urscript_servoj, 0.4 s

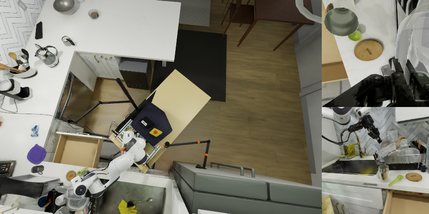R joints -50 -34 44 -132 11 132 48, 526 -51 253, 35 -30 -88, 83 53 15, 9. Camera -145 292 1781, -21 -19 -96, -68 74 0
servoj([-0.8779, -0.5966, 0.7595, -2.3112, 0.1905, 2.3047, 0.8400])
rq_move(229)

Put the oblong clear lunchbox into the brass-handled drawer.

servoj([-0.8187, -0.5995, 0.5843, -2.3650, 0.2480, 2.2710, 0.6590])
rq_move(255)
